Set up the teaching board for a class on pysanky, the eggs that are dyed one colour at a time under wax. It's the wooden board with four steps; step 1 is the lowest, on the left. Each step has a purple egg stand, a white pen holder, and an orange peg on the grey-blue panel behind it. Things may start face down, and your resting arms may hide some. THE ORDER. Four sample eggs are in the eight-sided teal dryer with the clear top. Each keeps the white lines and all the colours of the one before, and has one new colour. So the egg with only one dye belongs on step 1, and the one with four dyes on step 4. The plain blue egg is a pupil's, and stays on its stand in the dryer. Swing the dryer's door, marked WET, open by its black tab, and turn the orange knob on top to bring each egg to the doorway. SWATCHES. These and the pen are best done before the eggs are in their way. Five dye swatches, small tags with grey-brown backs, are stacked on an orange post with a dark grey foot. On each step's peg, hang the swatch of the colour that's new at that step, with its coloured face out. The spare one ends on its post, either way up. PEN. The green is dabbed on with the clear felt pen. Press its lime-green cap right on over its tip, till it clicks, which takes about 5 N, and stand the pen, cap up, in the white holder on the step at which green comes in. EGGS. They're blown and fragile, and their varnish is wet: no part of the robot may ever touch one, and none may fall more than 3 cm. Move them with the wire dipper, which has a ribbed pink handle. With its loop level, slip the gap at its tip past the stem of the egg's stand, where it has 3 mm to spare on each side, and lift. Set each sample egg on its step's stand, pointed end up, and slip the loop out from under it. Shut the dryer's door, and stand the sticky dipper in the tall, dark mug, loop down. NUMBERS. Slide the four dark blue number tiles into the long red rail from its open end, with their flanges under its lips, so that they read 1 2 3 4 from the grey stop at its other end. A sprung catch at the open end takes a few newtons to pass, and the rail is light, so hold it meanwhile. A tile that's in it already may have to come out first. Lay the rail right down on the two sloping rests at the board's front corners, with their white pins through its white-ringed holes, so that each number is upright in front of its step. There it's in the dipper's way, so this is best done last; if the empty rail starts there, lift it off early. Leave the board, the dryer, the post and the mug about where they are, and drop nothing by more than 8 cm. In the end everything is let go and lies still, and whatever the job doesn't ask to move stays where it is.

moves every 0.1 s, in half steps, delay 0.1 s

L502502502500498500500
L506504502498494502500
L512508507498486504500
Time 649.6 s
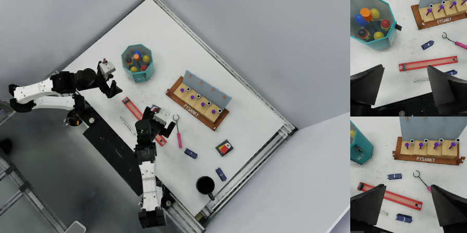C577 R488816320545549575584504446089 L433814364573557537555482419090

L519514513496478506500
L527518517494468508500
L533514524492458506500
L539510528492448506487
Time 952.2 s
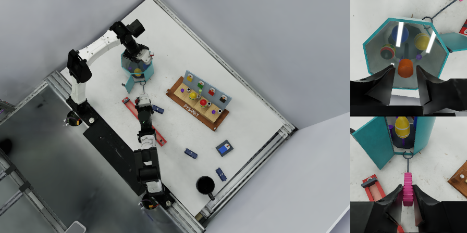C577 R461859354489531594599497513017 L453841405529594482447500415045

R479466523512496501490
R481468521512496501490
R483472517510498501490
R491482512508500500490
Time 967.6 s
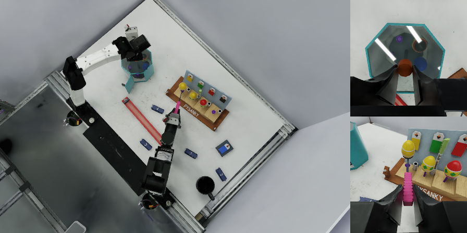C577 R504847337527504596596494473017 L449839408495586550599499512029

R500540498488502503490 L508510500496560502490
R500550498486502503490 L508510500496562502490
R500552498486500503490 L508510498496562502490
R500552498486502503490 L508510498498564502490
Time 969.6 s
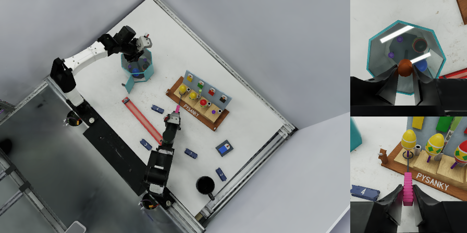C577 R504859336527517595596494474017 L453839408548586517533500406029

R498506494 L505510490500570504490
R496506494 L503510490500570504490
R496506494 L503508490500570502490
R496506494 L503510490500570502490
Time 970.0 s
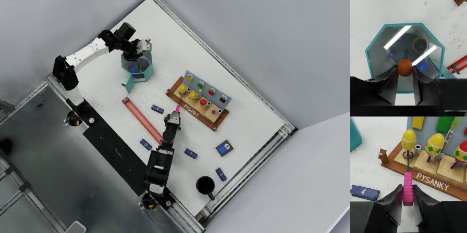C577 R504859336527517595596494474017 L453839407550587502504500400029

R498506494 L501508490500568502490
R498506494 L501508488500568502490
R498506494 L501508488500568502490
R498504496 L499508490498568502490
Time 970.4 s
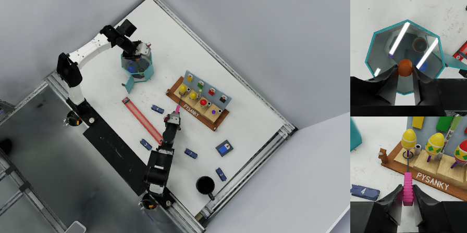C577 R504860336527517595596494474017 L454839406548587490479500402029

L499508488498570500490
L499508490498560500490
L499508490498550498490
L498508492496536498490
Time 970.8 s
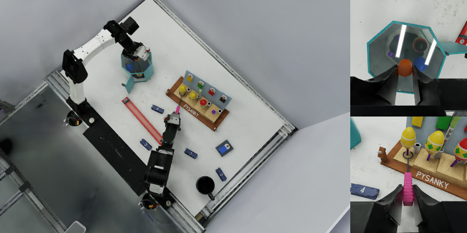C577 R504860335527518595596494473017 L454839405542588476449500414029

L500508492496524498490
L500508492496516500490
L500508494496512500490
L500508494494510500490
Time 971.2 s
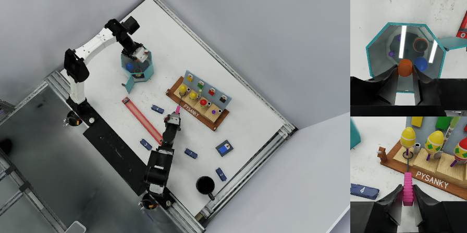C577 R504860335528518594596494473017 L453839404540588473442501419029

L500508494494508500490
L500508494494508500490
L500508494494506500490
L500508494494506500518
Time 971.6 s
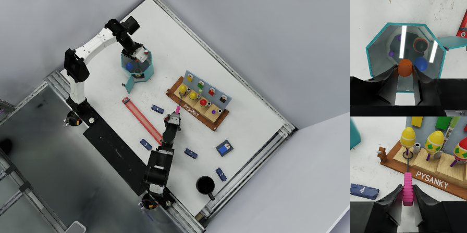C577 R504860335528518594596494473017 L453839404540588472441501419029

L500508494494506500518
L500506494494506500516
L500502492494502500500
L500492492
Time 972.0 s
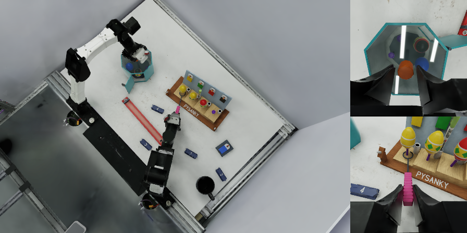C577 R504860335528518594596494473017 L454841405538588471438501422045

L500488494
L500488494
L502488496
L504488498
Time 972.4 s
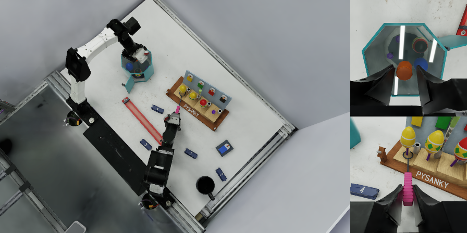C577 R504860335528518594596494473017 L453841404538587469438499422045

L504490500
L502490500
L500494500
L500496500
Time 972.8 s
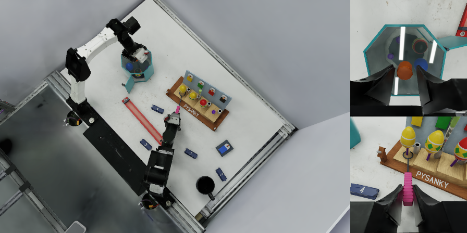C577 R504860335528518594596494473017 L454840404539587469438500421045

L500496500
L500496500
hold
hold
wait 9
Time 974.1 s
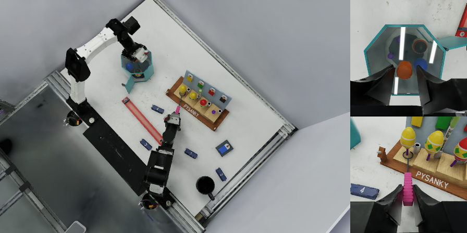C577 R504860335528518594596494473017 L454840404539587469438500421045

hold
hold
hold
hold
hold
R498500500
hold
hold
R498502500
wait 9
R498500498
hold
R498500496
R498500496
R498500492
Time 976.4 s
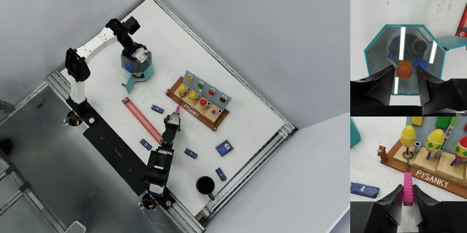C577 R504861335528518594596494473017 L454840404539587469438500421045

R497500488
R497500484
R495498480
R493496474
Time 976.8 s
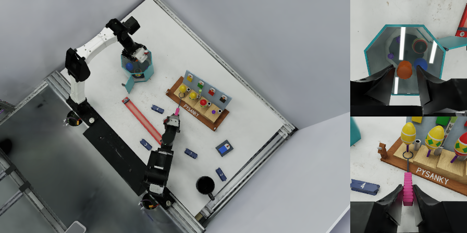C577 R503862333528518594596494473017 L454840404539587469438500421045

R492496470
R490494463
R490494461
R494494470
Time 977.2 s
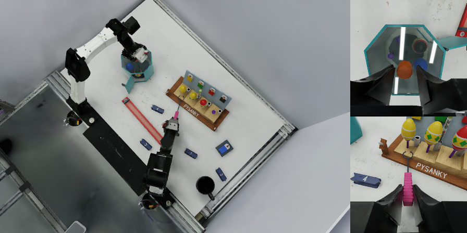C577 R502862328527518594596494473017 L454840404539587469438500421045

R497492474
R499490478
R497490476
R499490482
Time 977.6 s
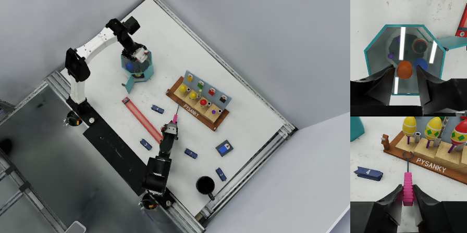C577 R501861323527518594596494474017 L454840404539587469438500421045

R499494486
R499494486
R499494484
R499494486
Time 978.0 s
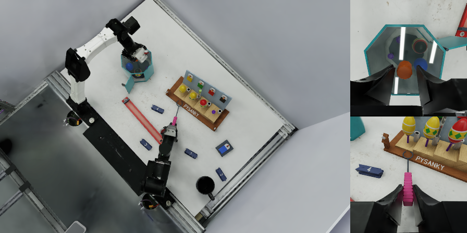C577 R500861320527518594596494473017 L454840404539587469438500421045

R499496488
R499500490
R500500492
R500498496
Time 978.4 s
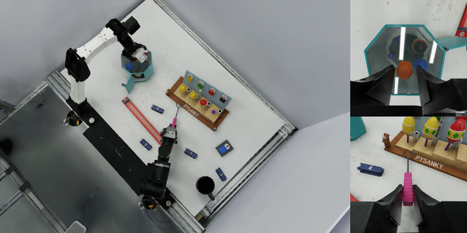C577 R500860319527517595596494473017 L454840404539587469438500421045

R500502496
R500504498
R500504498
R500506498
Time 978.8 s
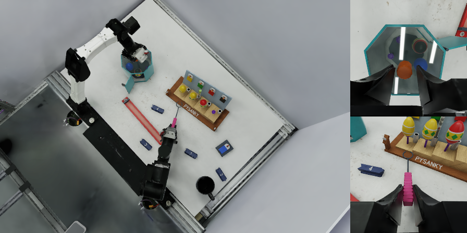C577 R500859318528517595596494473017 L454840404539587469438500421045

R500504498
R500504498
hold
hold
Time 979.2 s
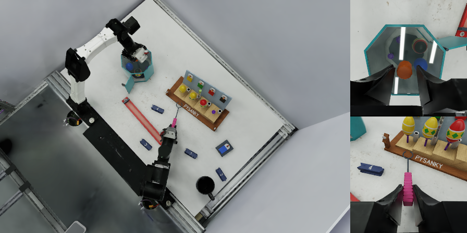C577 R500860318528518595596494473017 L454840404539587469438500421045

R494496504500498500490
R488488505500496500490
R471472515498490500490
R457458522498486502490
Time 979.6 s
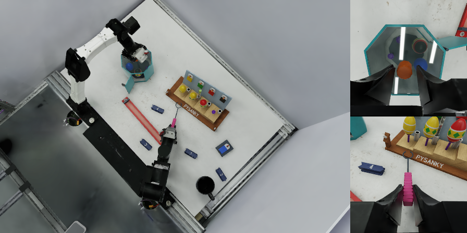C577 R499860318527518595596493474017 L454840404539587469438500421045

R432446537496478502490
R415442548494474504490
R411460550488472503490
R416476544484474505490
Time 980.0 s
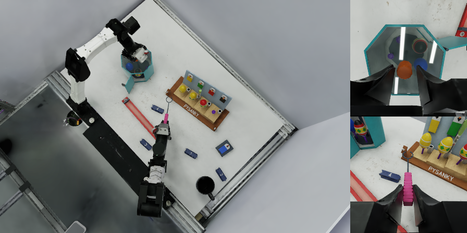C577 R487849323514515598599494486017 L454840404539587469438500421045

R422486540484476503490
R444492529486482503490
R440488535492482504490
R436490543492480504490
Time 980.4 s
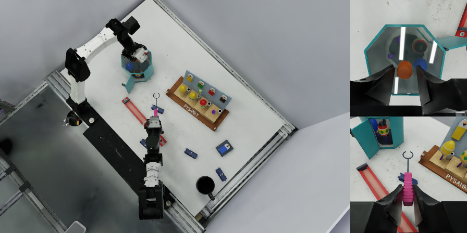C577 R476846328503522598600495498017 L454840404539587469438500421045

R431488549494478504490
R431494561496478502490
R433500565496480502490
R440510571498482502490
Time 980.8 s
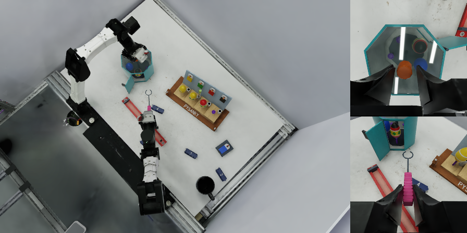C577 R468846334494525597600496507017 L454840404539587469438500421045

R450510574500486502490
R468506572504490504490
R476500573508494504490
R476492569512494505490
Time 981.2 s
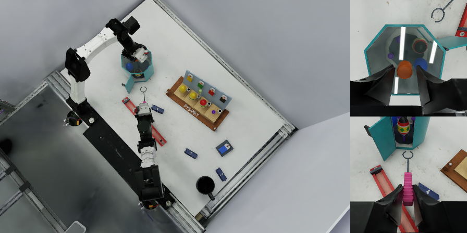C577 R462852342490531595599496512017 L454840404539587469438500421045

R479490565514494503490
R481484549512494503490
R482484545512494503490
R482482543512494503490
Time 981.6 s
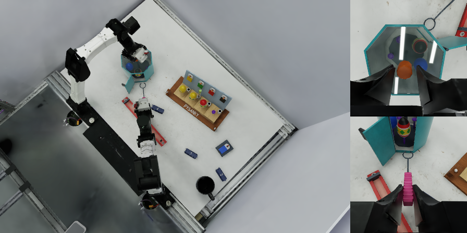C577 R461855348490531595599496512017 L454840404539587469438500421045

R482484543512494503490
R484490539510494503490
R484490537510494503490
R484486535510494503490
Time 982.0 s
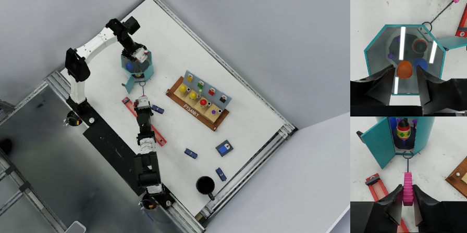C577 R460856351490530595599496512017 L454840404539587469438500421045

R484484535510494503490
R484484535510494503490
R484484531510494503490
R484486529510494503490
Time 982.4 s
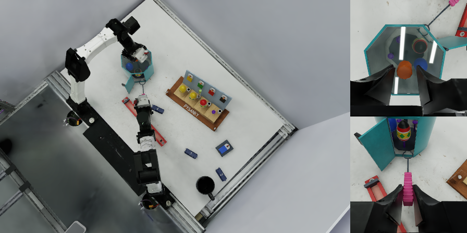C577 R460856353490529595599497512017 L454840404539587469438500421045

R485486525508494502490
R485482523508494502490
R485482523510494503490
R487482521508494502490
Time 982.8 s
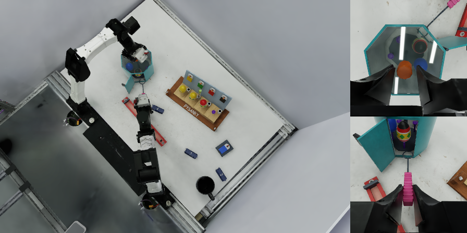C577 R460857354490529595599497512017 L454840404539587469438500421045

R487484521508494502490
R487486517506494502490
R491490512506496500490
R496494504
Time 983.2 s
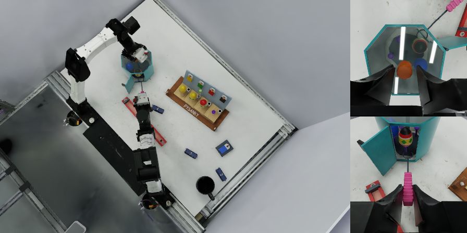C577 R459855356488527596599497514017 L454840404539587469438500421045

hold
hold
hold
hold
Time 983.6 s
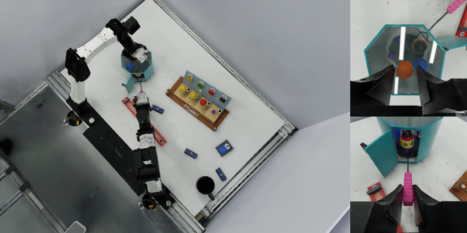C577 R458854357487525596599497514017 L454840404539587469438500421045

hold
R500506502
R500508504504500500490
R497512510508500500490
R497514514510500501490
R497510510508500500490
R497504510510500501490
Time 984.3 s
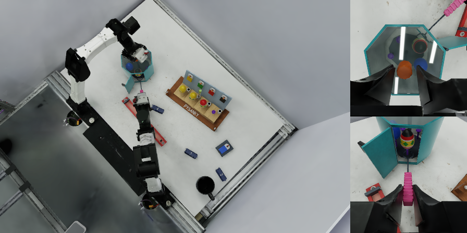C577 R458857358486523596599498514017 L454840404539587469438500421046

R497500512512500501490
R497502512512500501490
R497506510510500501490
R499502510510500501490
